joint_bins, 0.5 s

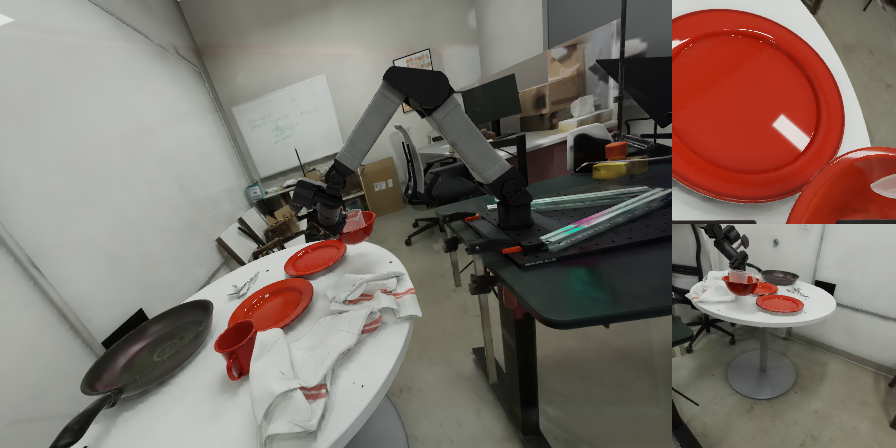R joints -1 118 78 -16 43 17, 449 -112 126, 40 -69 -60, -61 -69 38, 5. Camera 280 567 391, 22 -93 -30, -94 -12 -30

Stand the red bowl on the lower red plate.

121 134 131 156 108 93 0
